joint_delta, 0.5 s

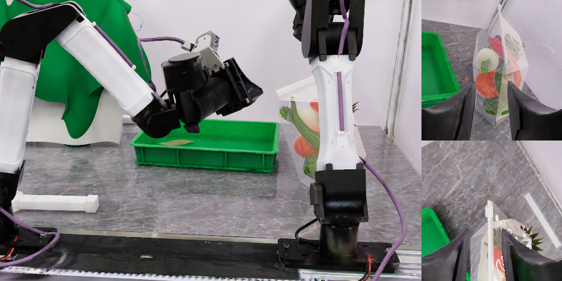R joints 9 116 133 -67 35 27, 482 -313 298, 62 -47 -63, -54 -83 10, 34. L joints -74 107 56 62 -45 -19, 246 -145 235, 87 -47 13, -48 -75 45, 32. Camera -733 -149 489, 93 8 -35, 9 -100 0

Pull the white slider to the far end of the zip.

R500502502500500500501 L500506500500500500501
